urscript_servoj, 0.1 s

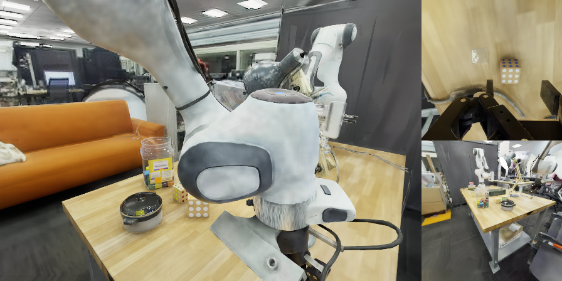R joints -38 35 -6 -114 21 160 -38, 466 -457 85, 18 -8 -98, 42 91 0, 58. Camera 143 -477 440, 84 46 -29, 49 -87 1
servoj([-0.6632, 0.6074, -0.1092, -1.9927, 0.3635, 2.7845, -0.6704])
rq_move(86)

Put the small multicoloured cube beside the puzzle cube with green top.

servoj([-0.6697, 0.6159, -0.1041, -1.9796, 0.3666, 2.7801, -0.6758])
rq_move(87)
